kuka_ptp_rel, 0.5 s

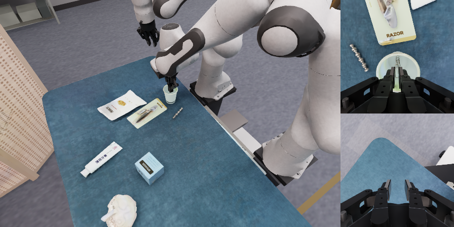R joints -12 -35 -40 -159 -42 120 77, 183 -543 213, -19 -13 -97, -60 80 1, 26. L joints -45 26 -25 -118 17 141 -120, 213 -299 95, 0 1 -100, -9 -100 -1, 7. Camera 581 306 795, -32 -53 -79, -86 52 0

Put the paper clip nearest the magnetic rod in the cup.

L: PTP_REL {A1 0.14, A2 0.31, A3 -0.02, A4 -0.03, A5 -0.18, A6 0.33, A7 0.66}
L: GRIP(21.8)
